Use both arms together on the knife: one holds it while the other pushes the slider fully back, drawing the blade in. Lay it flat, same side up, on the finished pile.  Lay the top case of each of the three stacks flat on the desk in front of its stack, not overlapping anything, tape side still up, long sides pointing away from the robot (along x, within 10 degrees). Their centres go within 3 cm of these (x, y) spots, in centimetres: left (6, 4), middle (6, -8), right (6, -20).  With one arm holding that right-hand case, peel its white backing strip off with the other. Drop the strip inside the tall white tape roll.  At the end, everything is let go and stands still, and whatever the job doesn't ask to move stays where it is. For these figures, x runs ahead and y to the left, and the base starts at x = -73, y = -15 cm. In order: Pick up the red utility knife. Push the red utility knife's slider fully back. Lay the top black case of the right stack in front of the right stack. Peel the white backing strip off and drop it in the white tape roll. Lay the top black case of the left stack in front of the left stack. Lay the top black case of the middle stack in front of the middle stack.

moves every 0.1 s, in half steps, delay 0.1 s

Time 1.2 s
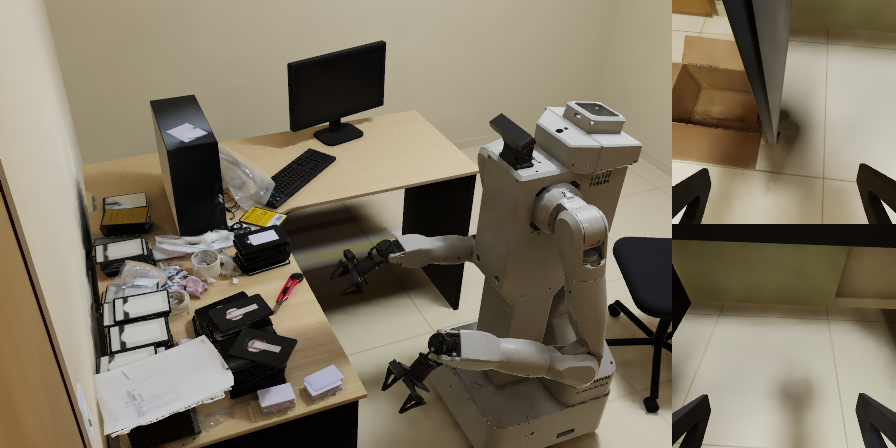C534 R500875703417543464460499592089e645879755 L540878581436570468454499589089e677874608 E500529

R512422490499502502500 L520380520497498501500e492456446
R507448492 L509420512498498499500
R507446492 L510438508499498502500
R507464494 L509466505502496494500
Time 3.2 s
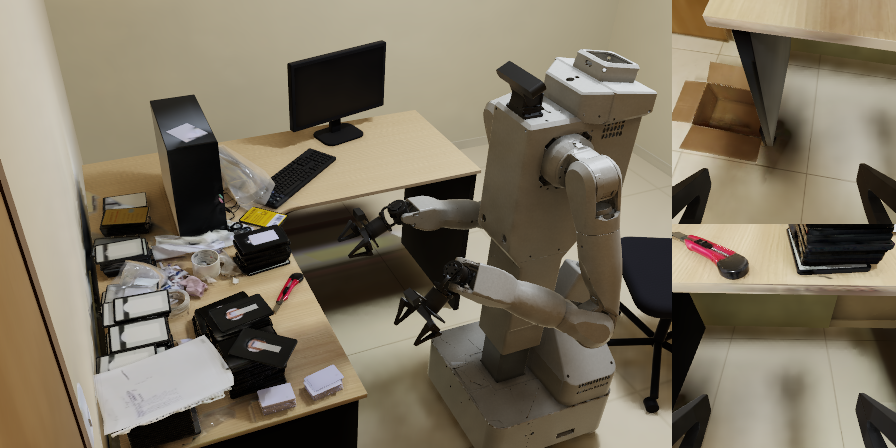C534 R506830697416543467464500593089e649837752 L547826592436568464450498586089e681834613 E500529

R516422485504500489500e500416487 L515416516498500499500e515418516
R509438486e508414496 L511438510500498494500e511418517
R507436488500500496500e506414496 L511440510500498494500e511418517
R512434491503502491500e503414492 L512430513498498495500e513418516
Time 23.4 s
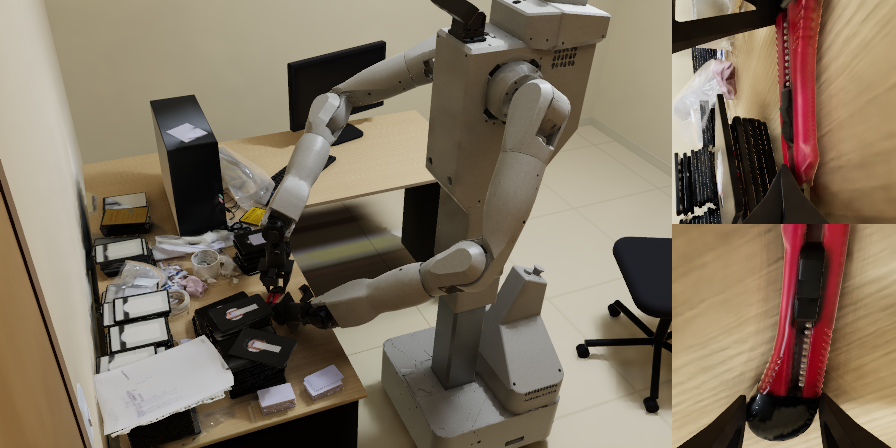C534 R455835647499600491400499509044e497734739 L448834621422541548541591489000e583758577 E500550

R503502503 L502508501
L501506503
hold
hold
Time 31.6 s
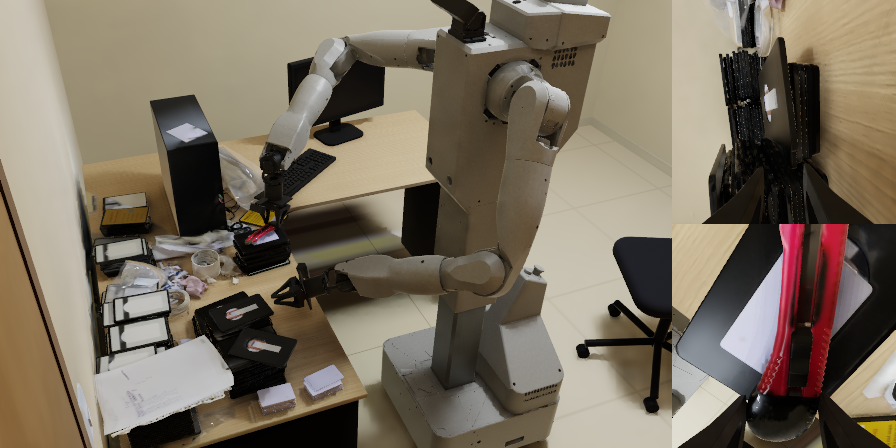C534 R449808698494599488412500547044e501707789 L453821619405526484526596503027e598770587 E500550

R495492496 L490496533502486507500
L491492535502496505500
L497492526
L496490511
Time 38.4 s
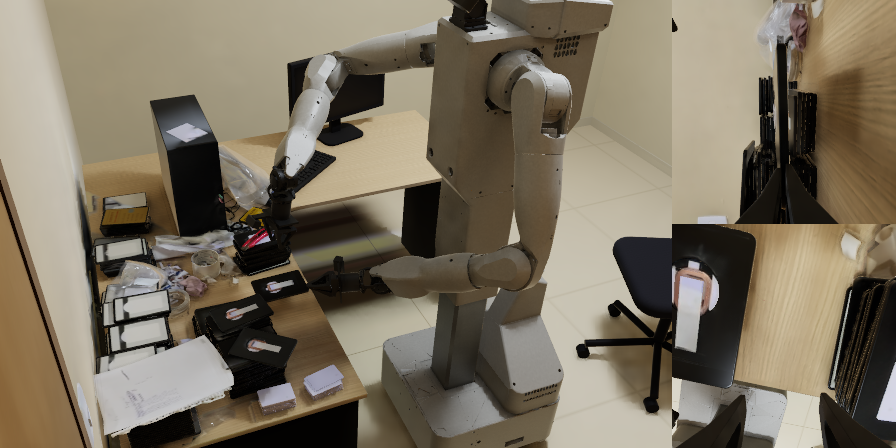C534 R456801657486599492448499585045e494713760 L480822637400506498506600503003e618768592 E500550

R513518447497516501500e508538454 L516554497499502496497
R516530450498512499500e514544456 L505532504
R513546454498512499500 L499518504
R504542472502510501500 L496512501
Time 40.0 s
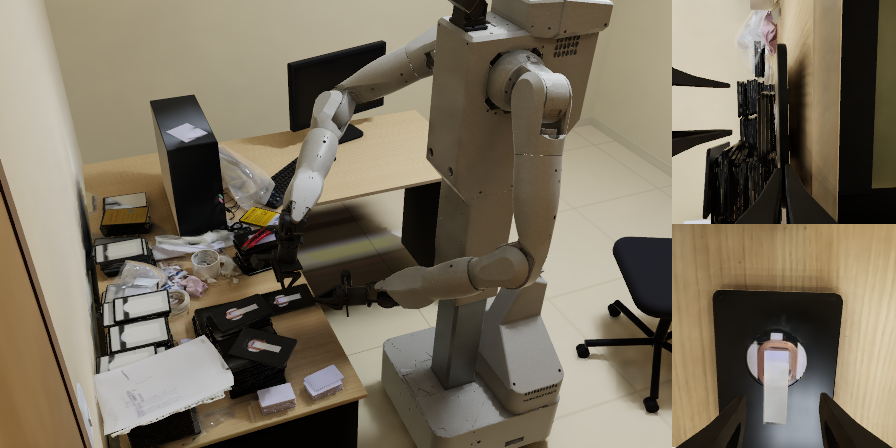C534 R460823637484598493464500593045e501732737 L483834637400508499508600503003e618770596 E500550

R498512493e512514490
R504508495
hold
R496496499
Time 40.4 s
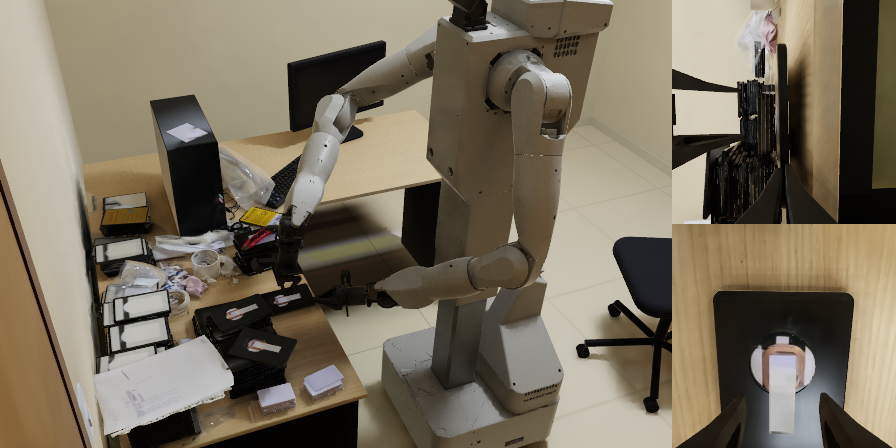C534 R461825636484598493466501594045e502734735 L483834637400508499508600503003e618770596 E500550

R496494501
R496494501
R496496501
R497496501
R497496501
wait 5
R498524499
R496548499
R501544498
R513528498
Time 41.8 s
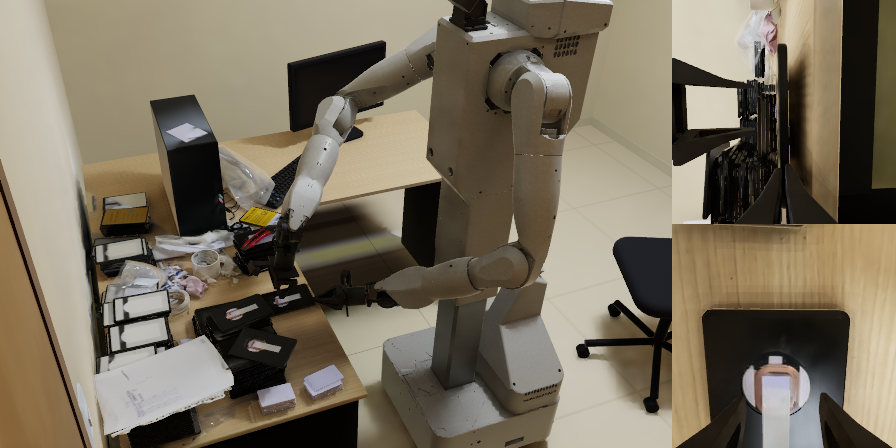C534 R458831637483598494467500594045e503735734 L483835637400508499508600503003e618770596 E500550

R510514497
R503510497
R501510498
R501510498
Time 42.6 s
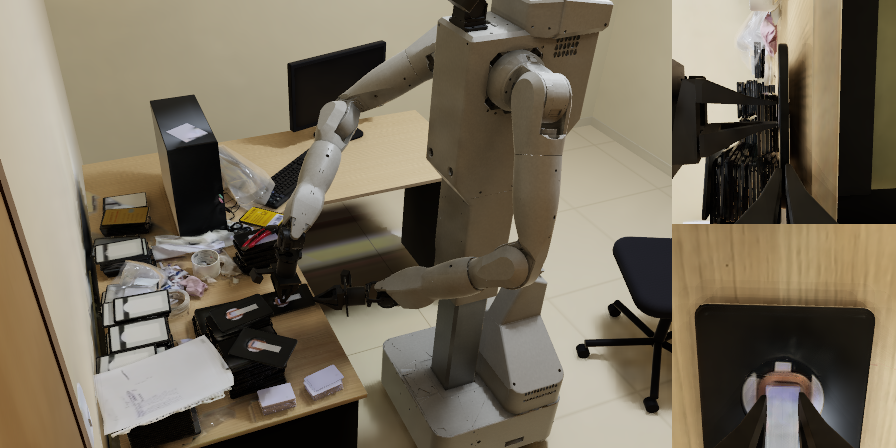C534 R459834636484598493466501594019e505737732 L483835637400508500508600503003e618770596 E500550

R504500499500500500481
R504500499500500500481
R506486500
R509474503
R505440510
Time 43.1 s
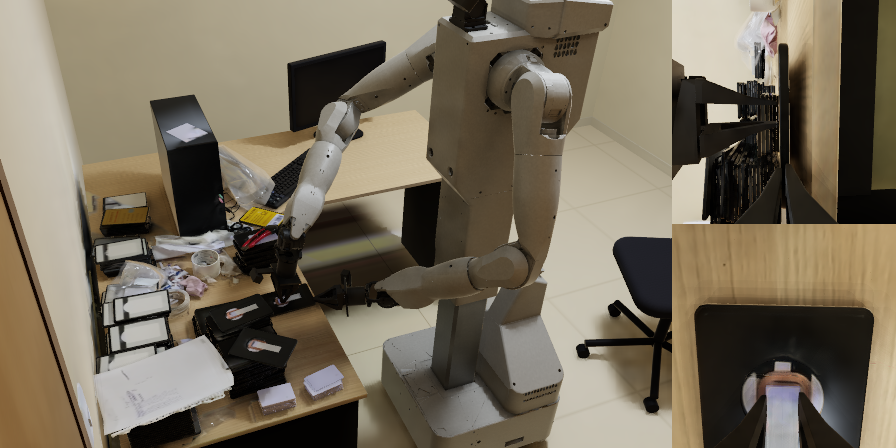C534 R460833637482598495466499594019e505737733 L483835638400508500508600503003e618770596 E500550

R500412517
R485432518
R475464510
R487492506
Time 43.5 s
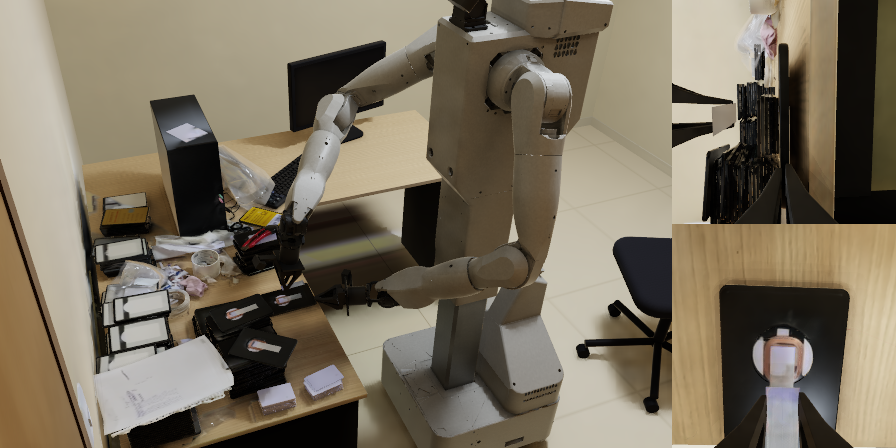C534 R459822639484598493466501594019e503734739 L483835638400508500508600503003e618770596 E500550

hold
R504500499
R504498499
hold
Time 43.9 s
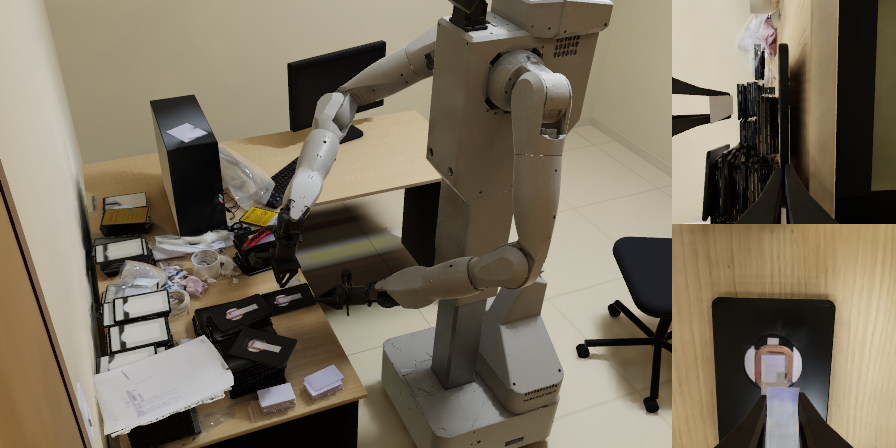C534 R459822639484598493466501594019e502733740 L483835638400508500508600503003e618770596 E500550

hold
R500496500
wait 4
R476478506498500506490 L502496501500500500514
R455458513495500513490 L502494501500500500510
R440446519494500517490 L501494498500500500508
R446456521497502514490 L500494500
R447454517496502511490 L499494502503500491505
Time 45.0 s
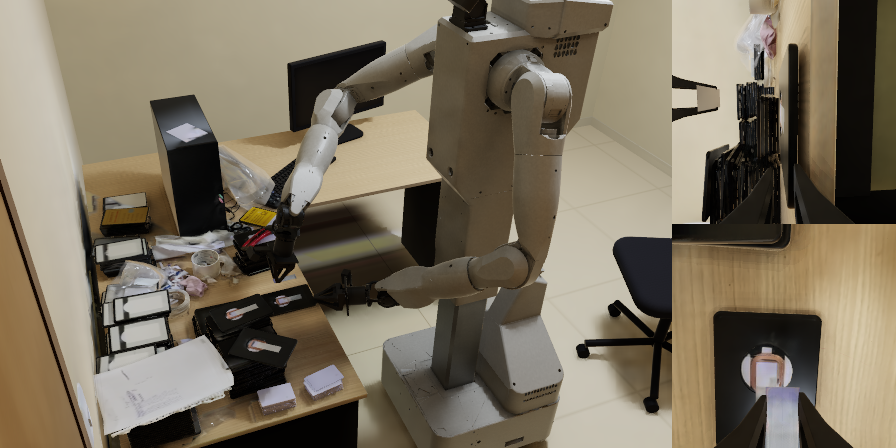C534 R452816642476597491465500594019e501731743 L483835638400509500509600503013e618770595 E500550

R446452514495500513490 L500492500507500481505
R440442514494500517490 L498486499509500480500
R451454512495500513490e481462518 L499486497505500487500
R448460521495502513490e481460523 L499488497505500485506
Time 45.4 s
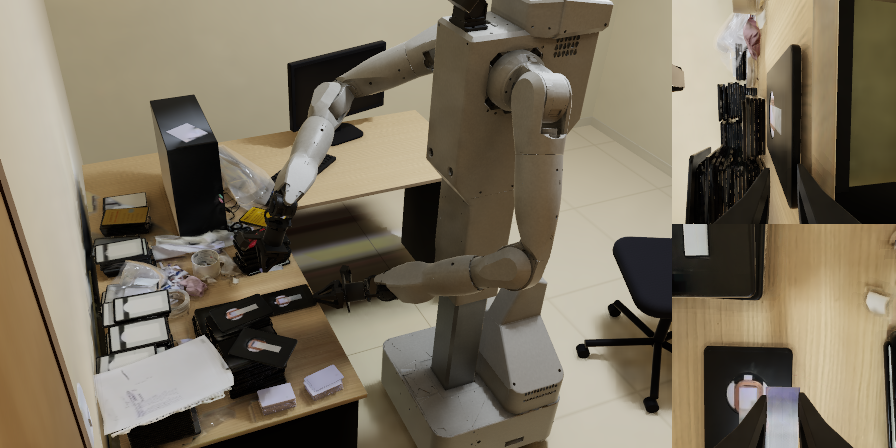C534 R444809643468594488464500593019e498727747 L483834638402522501522597508017e619768592 E500550

R437458526494500517490 L501490498508500479506
R433454527494500517490 L499488497510500478500
R431470539494502517490 L499486497509500480507
R427480542493502519490 L499488497508500477507
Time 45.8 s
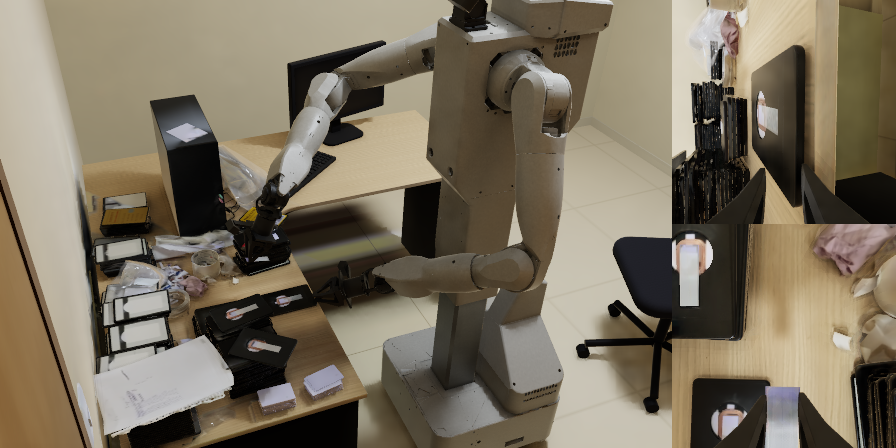C534 R433802647459589483464501593019e496722752 L483834638407537503537592514024e618767588 E500550

R432490546494502517490 L498488499508500477500
R432500552496502518490 L497488497508500477507
R432504554496502518490 L497490497508500479506
R432508554496502518490 L499490497508500479500
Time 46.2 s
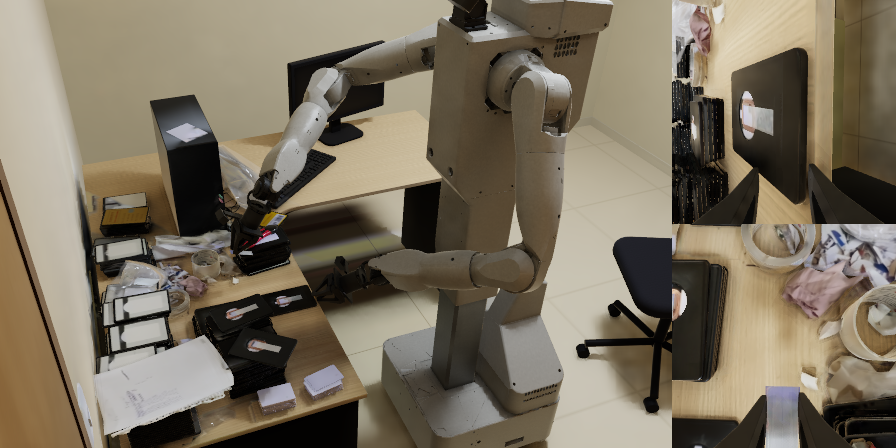C534 R421802655448583479463501593019e496720757 L483834638415552506552583519033e617765584 E500550

R454504539496502511490 L499490497505500487500
R454504539496504511490e510510514 L498490499507500488507
R444506542495502513490e512512513 L503496499509500482507
R442516549495502513490 L504496499508500479500
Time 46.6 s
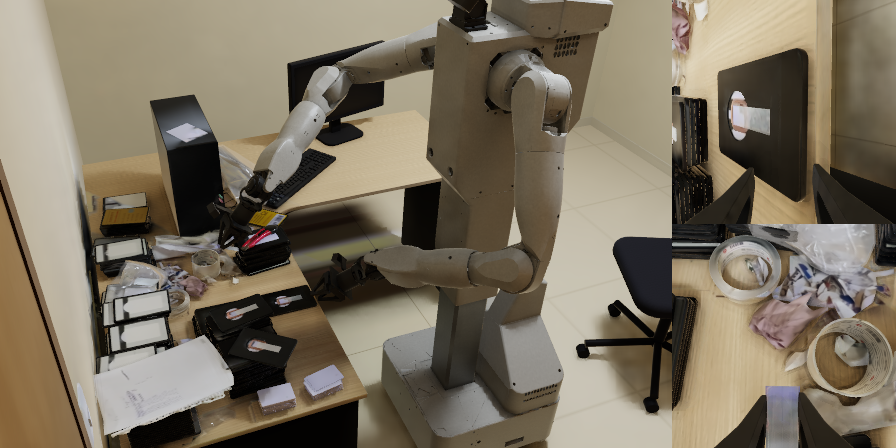C534 R410802662440577476464501593019e497721760 L484834639422562509563574523039e615763582 E500550

R460514541498502510490 L499488497505500487500
R464506536498502510490 L504488501
R466502528497500509490 L513494505
R468502524497500508490 L519500505
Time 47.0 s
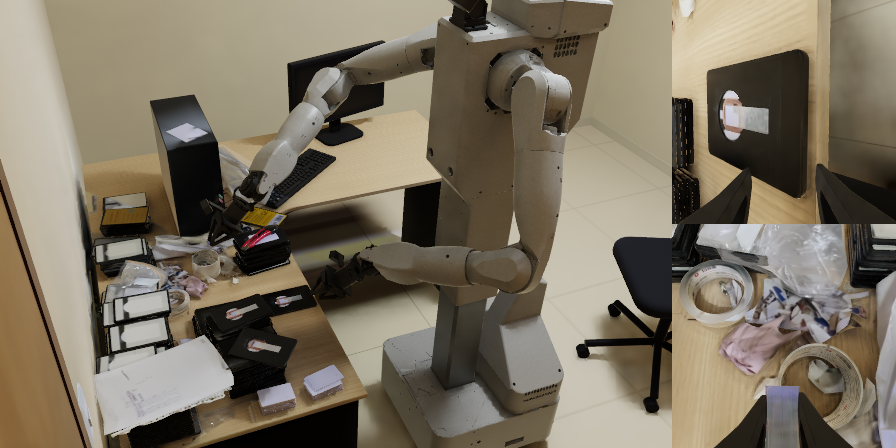C534 R403804668435572474464501593019e498722761 L484832638426566510566571525039e614762580 E500550

R472504524498502506490 L518500504
R478504520498502506490 L518502504
R484504515 L515500505
R487502512499500504490 L511498504
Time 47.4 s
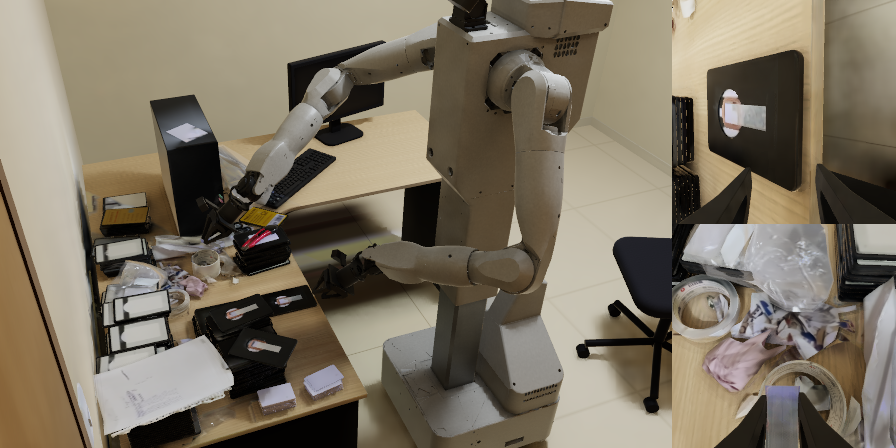C534 R398805671433569474464501593019e499722761 L486832639426566510566571525039e615762580 E500550

R485500512 L511500504
R485500512499500504490 L511500504
R484502514501502504490e506508500 L511500504
R490500509e506508500 L510500502
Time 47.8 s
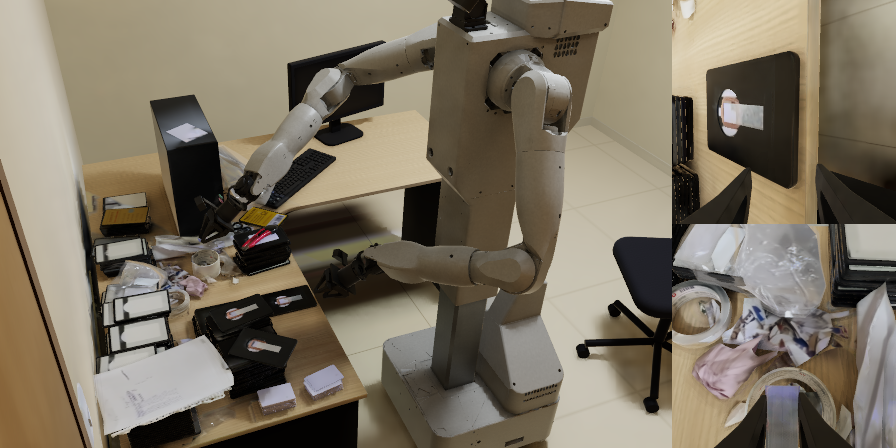C534 R395806674431567474464500593019e499723761 L487832639426566510566571525039e616762580 E500550

R500504506 L508500501
L506500500
L504498501
R497496501 L504498501
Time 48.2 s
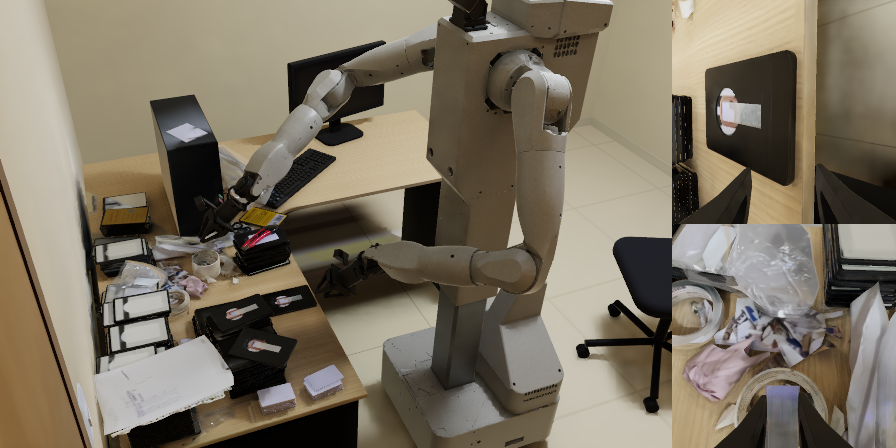C534 R395807674431567474465500594019e500724760 L488832639426566510566571525039e617761578 E500550

R497496501
R498496499
R498496499
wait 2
R496510499 L501486473498502506500
R494522498 L503474446498506512500
R494530494 L506472425496508516500
R499534491 L507472417495506515500
R499536491 L506470419495506515500
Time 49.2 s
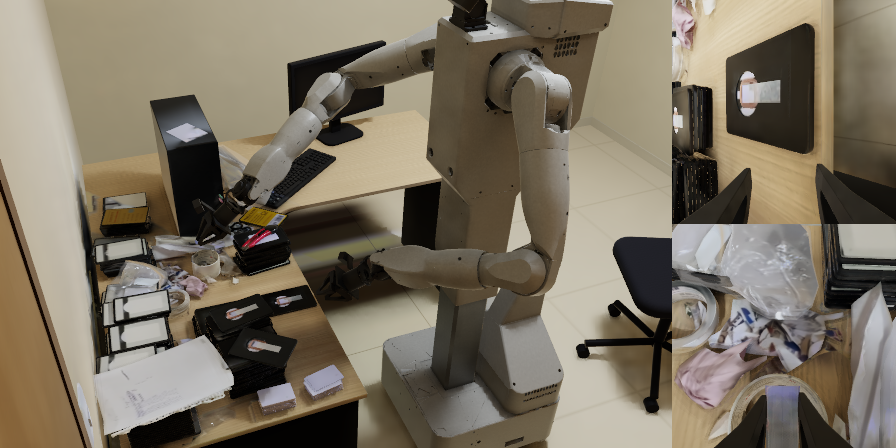C534 R393811674430567474465500594019e500726757 L488827628420559512560577521039e621757572 E500550

R498536493 L507470428497508514500
R499522496499500502521 L506470430497508514496
R503508497499500502521 L506470425497506514500
R502500501500500500519 L505470427496506516500
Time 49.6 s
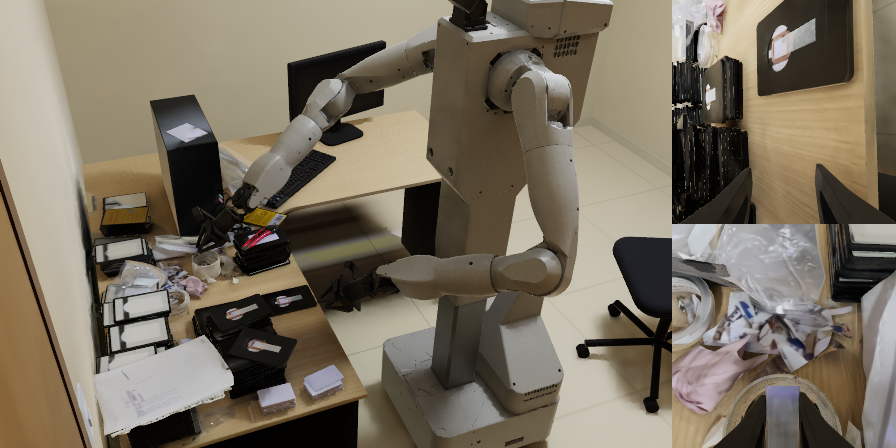C534 R393815673430566474465500594036e500728753 L489821615415550515552584517036e626751564 E500550

L507470428496508516500
L507472428497508514500
L506472424497508514500
R501492503 L505472421495506513500
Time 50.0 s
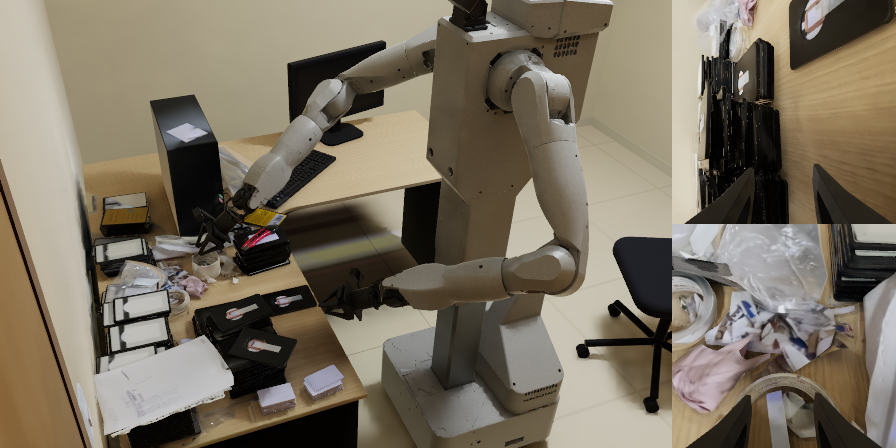C534 R393815673430566474465500594038e500728753 L490815602410540520543589513036e630745558 E500550

R504486501 L507472422495506513500
R504480501 L504470425497506514500
R501478504 L504472425496508516500e517476483
R498476506 L505472423495508515500e516478485
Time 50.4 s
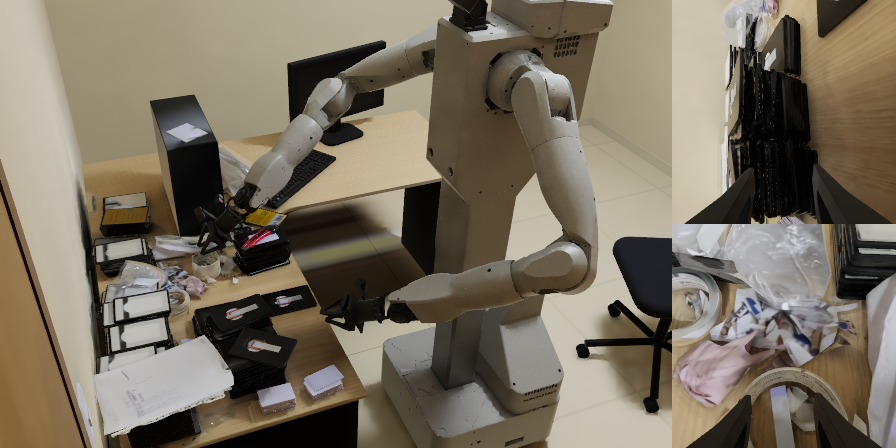C534 R395814672431567474464500593038e500728755 L490809588408530524533594509036e633740553 E500550

R497474503 L506474425495506513500
R501474504508492503500 L510476427498506512494
R502472505513486505500 L508474426497506514494
R501468504516482508500e497482520 L504472425495506513500
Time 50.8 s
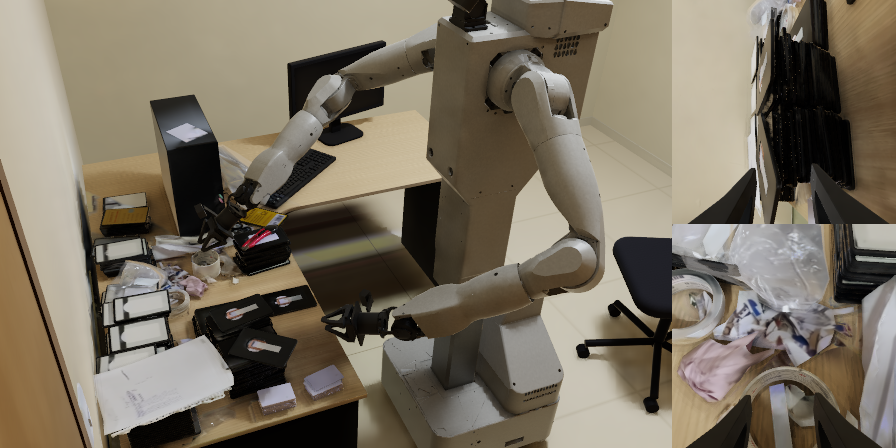C534 R396811673431567473460495592038e500725758 L492804575406521527524597506030e635736550 E500550

R500466506518482509500e497484520 L496470422495506515500
R504470506519482507500 L492470423496508516500
R505474504517484506500 L487472429497506514500
R503470503516484508500 L470480436497506514500
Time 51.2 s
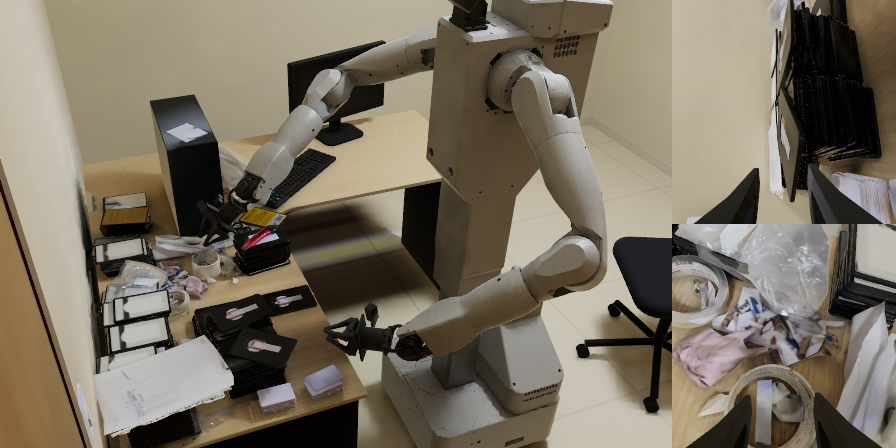C534 R397807674431567474450481584038e499722761 L492800561406513532514599503030e634734549 E500550

R501466503518482509500 L457488442497506514500
R501468503517482506500 L451494448498504512500
R499472504513486505500e503496514 L452494468500504511500
R497474503511490506500e508504513 L456496480499504508500
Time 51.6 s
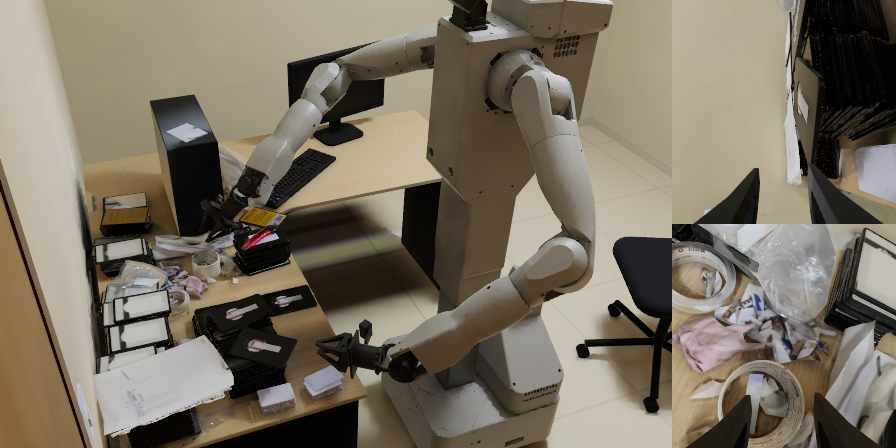C534 R397801674431567473441468574038e497719764 L485798550406505535506600500030e626737550 E500550

R504488506507494505500 L462498482500502506500
R512504507508494501500 L469498485
R509502505506494500500 L476496489501502503500
R501492503504496501500 L479498492
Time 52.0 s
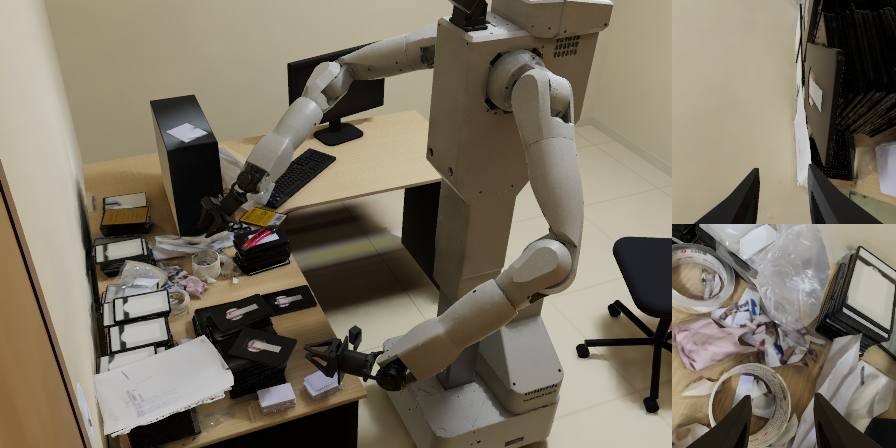C534 R398800674430566474439464571038e498719765 L479798547407502535502600500030e619739553 E500550

R501490503504496501500 L481498493499502504500
R499488502e505504504 L483498494
R497488501504496501500e505506504 L484498496e481514517
R499492502 L485498495501502503500e481514517
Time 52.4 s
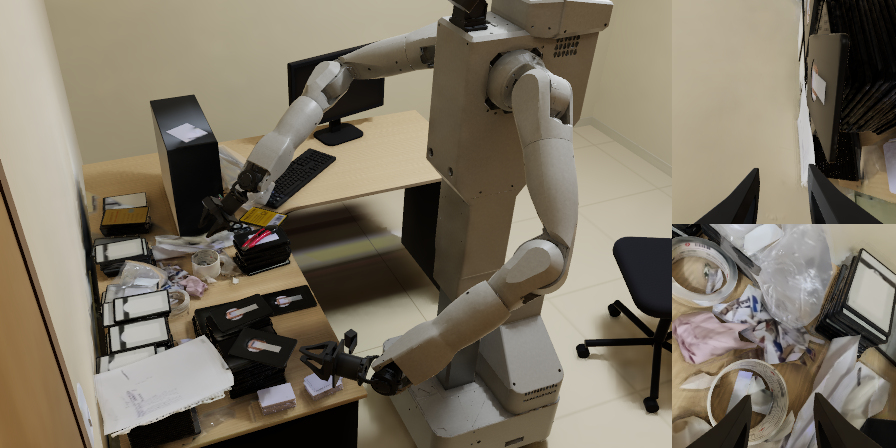C534 R397797674429566473438461568038e498719766 L477799545407502537501600498030e616741554 E500550

R505502504 L488498498
R506502502 L496504501
R504500501 L499502504
hold
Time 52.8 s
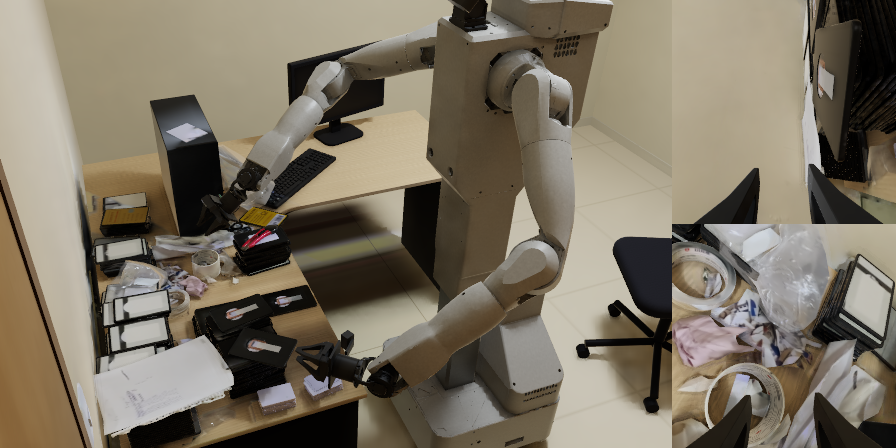C534 R397798674430566473437461568038e498719766 L475798544407499536498600499030e614742556 E500550

hold
hold
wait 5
L495520502
L488540504501498498500
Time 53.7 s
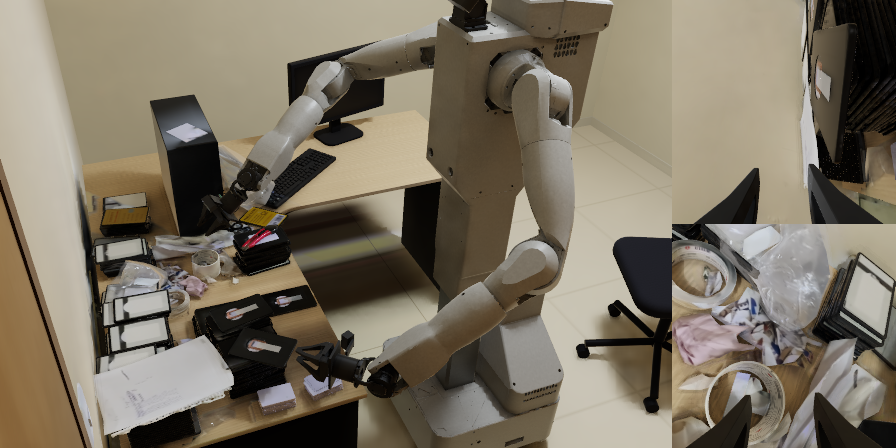C534 R398798674430566473437461568038e499719767 L476799544407500537499600499030e612743557 E500550

L483556511501496496500
L479552516
L466526517
L454504515
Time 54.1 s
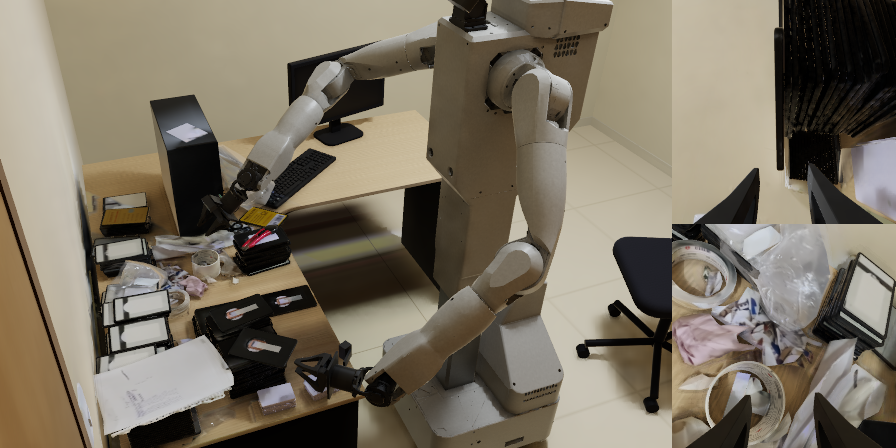C534 R398798674430566473437461568038e499719767 L473812546406502535502600500030e606747562 E500550

L450488516
L455486513
L468490505
L483492505500498500477
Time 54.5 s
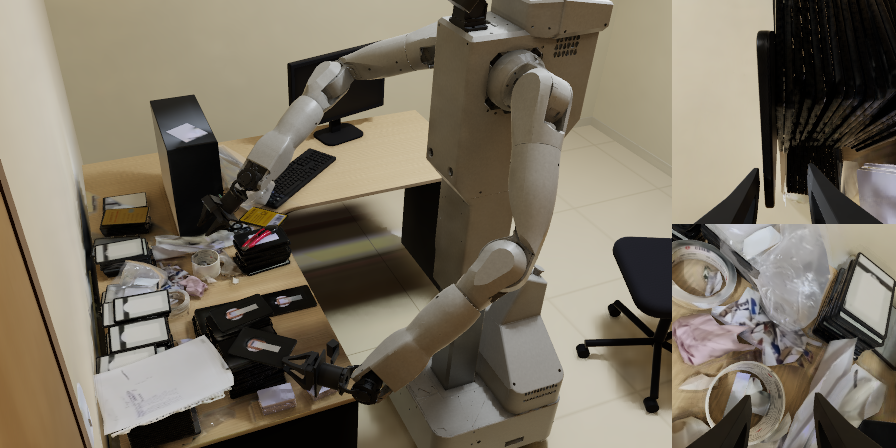C534 R398798674430566473437461568038e499719767 L465810549406501535501600500030e599748566 E500550

L494494500500498500477
L499494497500500500489
hold
Le502504505
